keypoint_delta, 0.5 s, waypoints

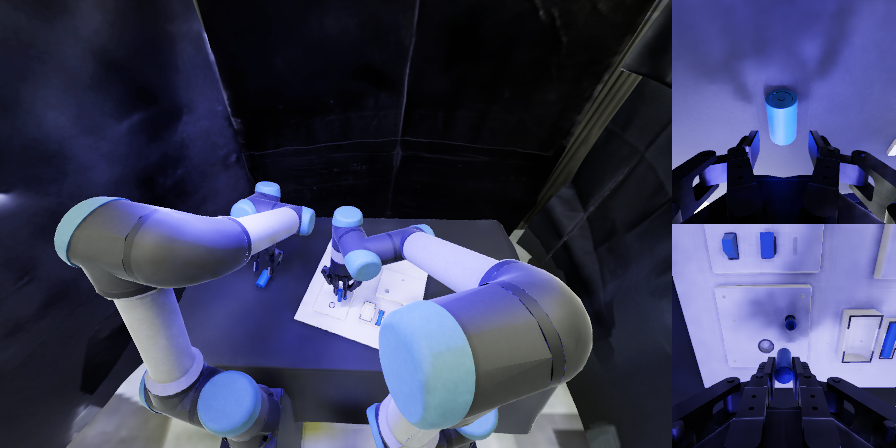R -7 836 445, -8 98 -20, 94 0 -35, 15. L -273 866 549, -17 88 -45, 94 0 -35, 45. Camera 932, -2 76 65, 100 2 0

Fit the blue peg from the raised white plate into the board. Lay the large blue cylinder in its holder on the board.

R476526502511500492483500502 L498502501505499497497499500
